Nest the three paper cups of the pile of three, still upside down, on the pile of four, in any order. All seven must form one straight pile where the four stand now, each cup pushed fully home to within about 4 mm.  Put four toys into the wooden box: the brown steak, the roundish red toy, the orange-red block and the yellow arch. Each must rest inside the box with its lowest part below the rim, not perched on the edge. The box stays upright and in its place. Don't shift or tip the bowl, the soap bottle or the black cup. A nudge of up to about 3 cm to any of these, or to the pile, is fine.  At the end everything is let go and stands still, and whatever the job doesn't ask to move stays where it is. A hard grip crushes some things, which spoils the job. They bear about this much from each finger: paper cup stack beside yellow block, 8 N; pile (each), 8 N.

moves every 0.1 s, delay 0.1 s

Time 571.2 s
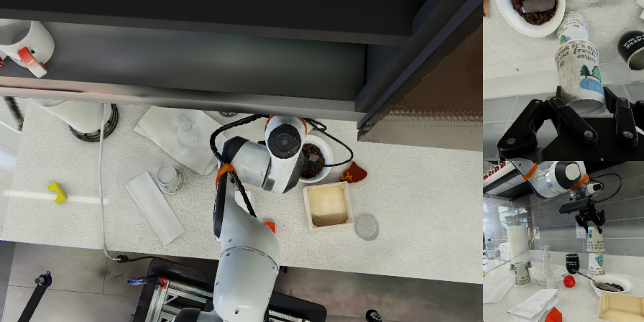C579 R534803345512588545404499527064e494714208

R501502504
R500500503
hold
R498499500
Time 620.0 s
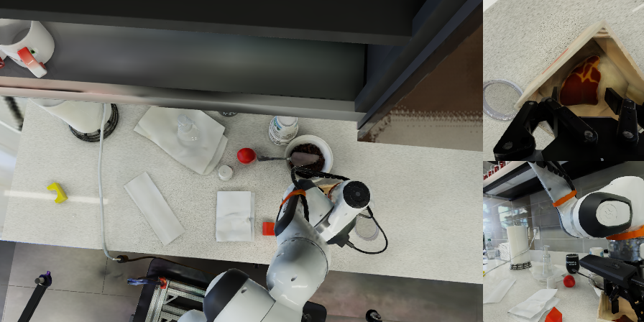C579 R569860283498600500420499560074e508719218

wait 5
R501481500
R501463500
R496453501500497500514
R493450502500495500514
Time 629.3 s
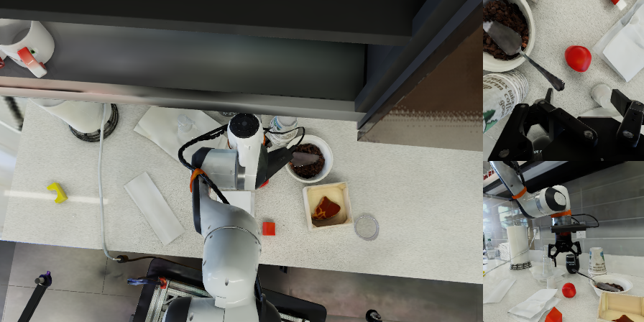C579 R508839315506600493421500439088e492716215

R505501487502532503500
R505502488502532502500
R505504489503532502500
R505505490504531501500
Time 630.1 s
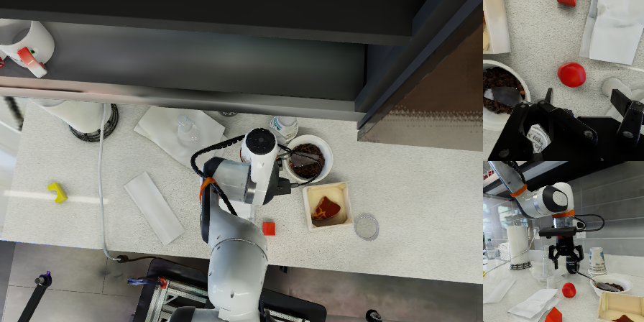C579 R512841307500600495400499491088e493714210

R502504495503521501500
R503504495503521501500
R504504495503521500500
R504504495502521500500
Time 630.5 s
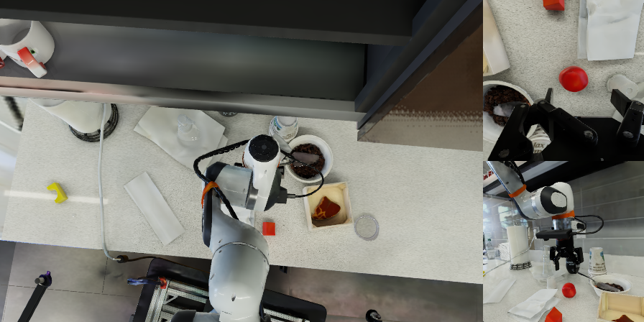C579 R513843306499600497400499509088e493714208

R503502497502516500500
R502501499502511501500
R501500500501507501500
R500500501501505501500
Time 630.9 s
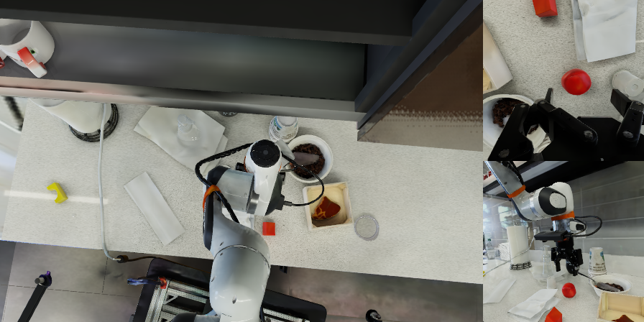C579 R514844304499600498402499521088e493714207

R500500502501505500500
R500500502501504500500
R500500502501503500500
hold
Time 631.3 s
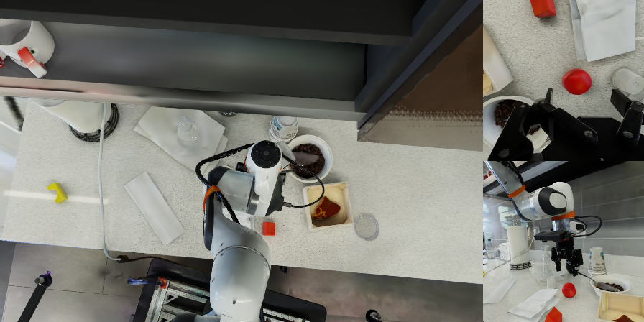C579 R514844304499600499403499524088e493714207

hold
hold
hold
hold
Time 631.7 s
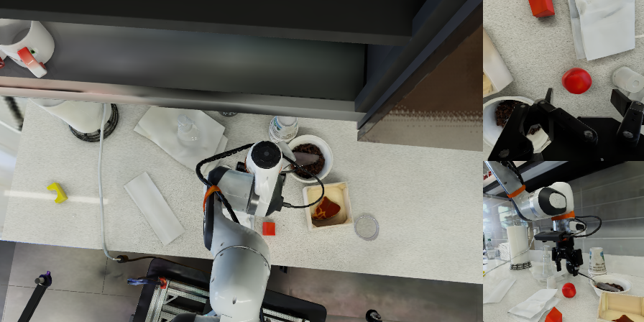C579 R514843305499600500403499525088e493714207

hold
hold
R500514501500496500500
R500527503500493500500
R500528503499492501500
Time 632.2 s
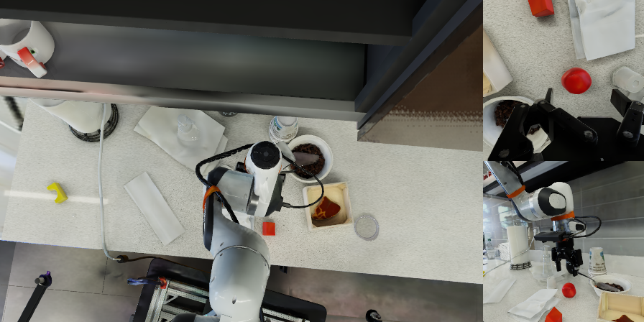C579 R514844305499600500403499524088e493714207

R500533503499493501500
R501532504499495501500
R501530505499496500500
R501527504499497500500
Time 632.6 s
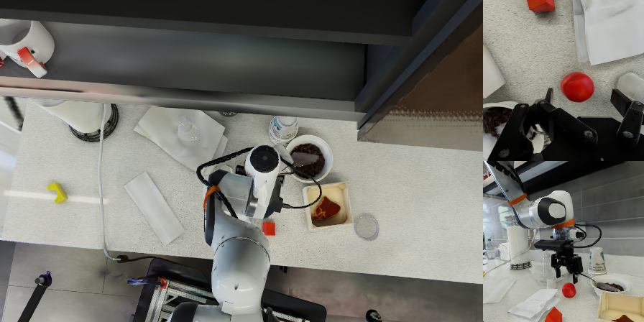C579 R513852304499600500402499521088e493715212

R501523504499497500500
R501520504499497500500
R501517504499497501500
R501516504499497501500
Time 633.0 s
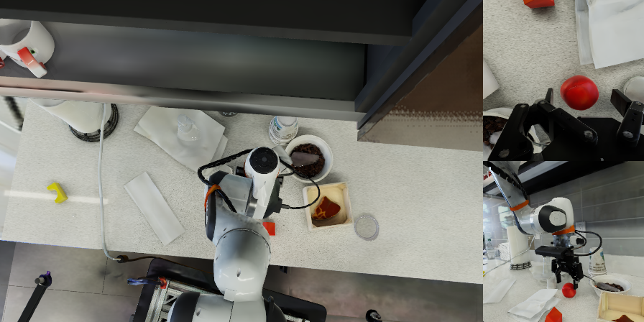C579 R513857304499600500402499521088e494716216

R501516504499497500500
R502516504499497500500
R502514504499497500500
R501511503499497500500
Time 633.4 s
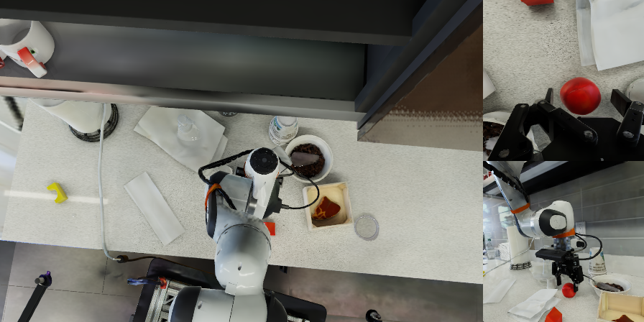C579 R513860304499600500402499521088e495717219

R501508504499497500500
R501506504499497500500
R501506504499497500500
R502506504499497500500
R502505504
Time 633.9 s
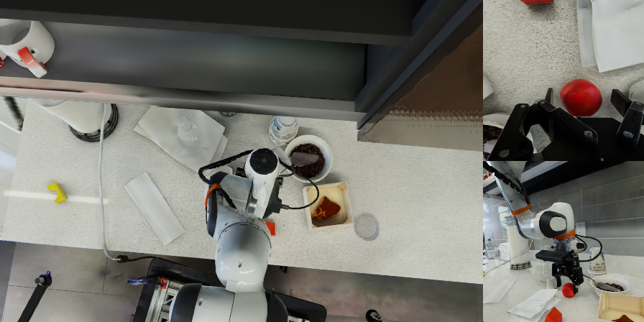C579 R513861304499600500402499520088e495717220

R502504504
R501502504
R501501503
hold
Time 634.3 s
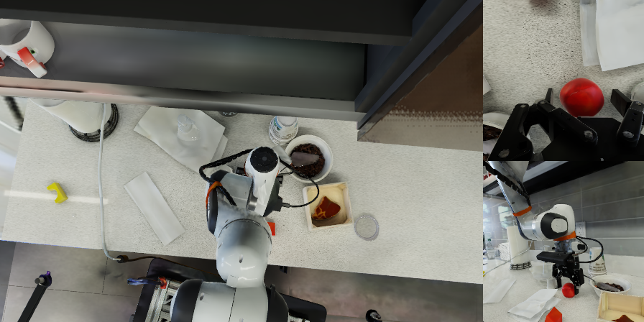C579 R514863305499600499402499518088e495718221

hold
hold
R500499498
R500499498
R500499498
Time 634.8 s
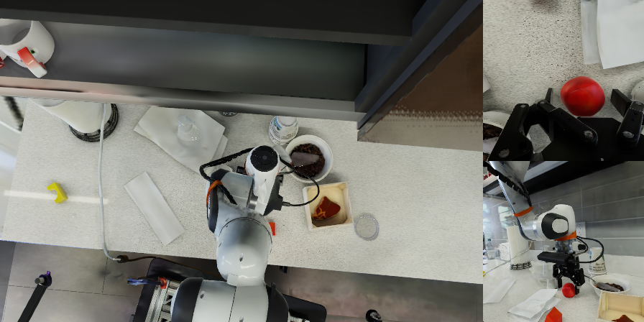C579 R514863306499600499402499518088e495718222

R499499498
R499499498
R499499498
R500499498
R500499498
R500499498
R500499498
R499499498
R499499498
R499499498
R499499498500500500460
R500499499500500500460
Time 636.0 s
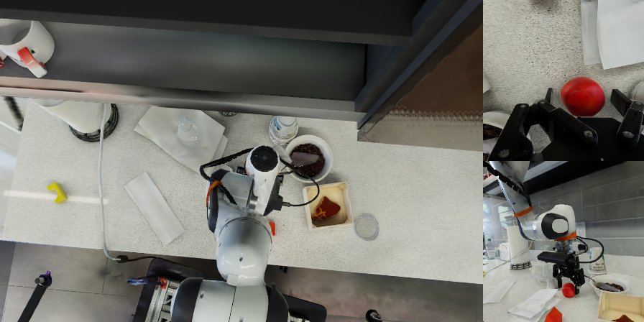C579 R514863306499600499402499518086e495718222

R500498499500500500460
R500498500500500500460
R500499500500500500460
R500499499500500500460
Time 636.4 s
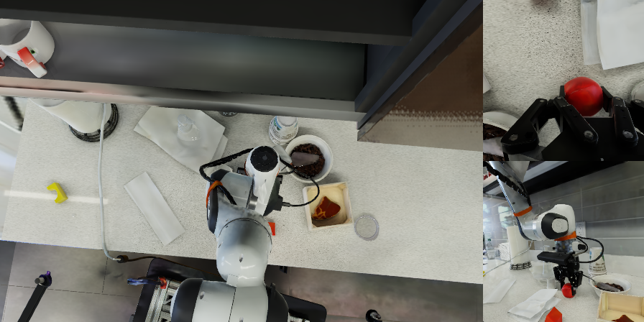C579 R514862306499600499402499518055e495718222

R500500499500500500460
R500500499500500500460
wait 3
R500482501
R500463501
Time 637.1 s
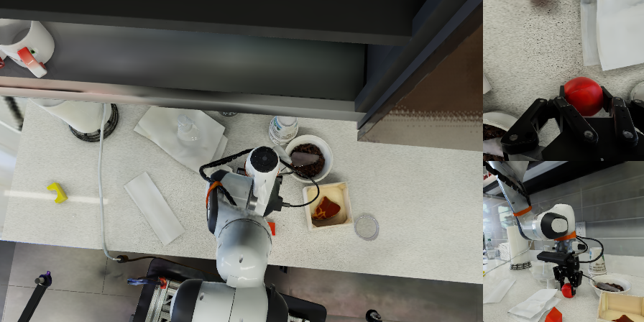C579 R514862305499600499402499518055e495717219

R500440501
R501424502
R505421501
R508424500
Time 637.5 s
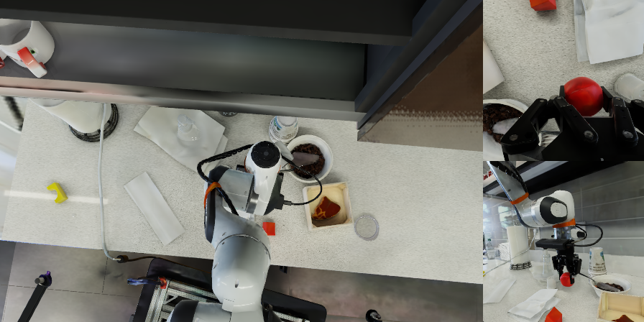C579 R513847305498600498402498518055e493715211

R522450494501497499490
R535473490500494499490
R546495487500492499490
R552506486499492498490
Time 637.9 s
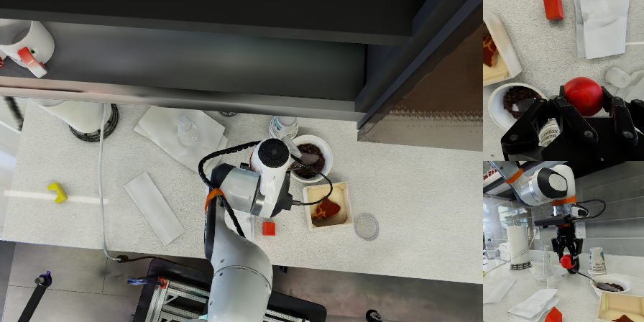C579 R519830302497600500401497514055e492713198

R552511486499492498490
R551512486499491498490
R550512488499491498490
R551513489500491498490
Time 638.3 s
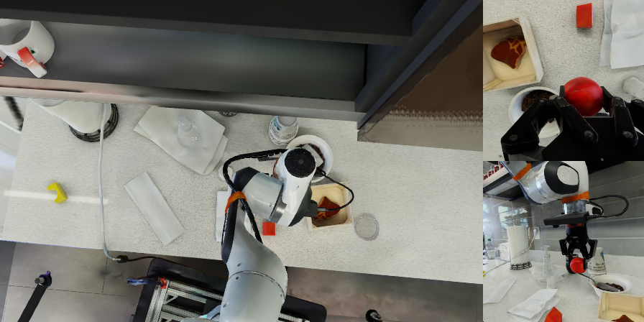C579 R532832297497600499400497507055e494713197

R552514490500491498490
R554514491500491498490
R555514492500491497490
R556514494500491497490
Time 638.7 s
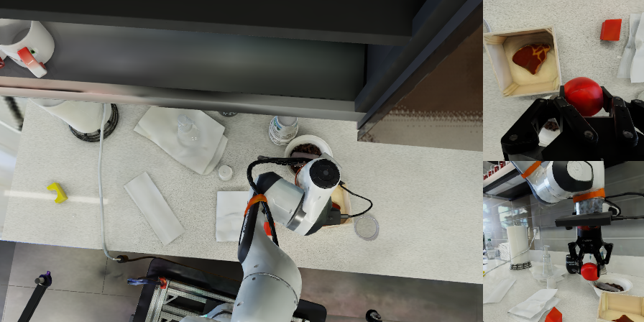C579 R544834291496600499400496499055e496713198

R557513495500491497490
R558513495500491497490
R551522498500492497490
R544532500500494497490
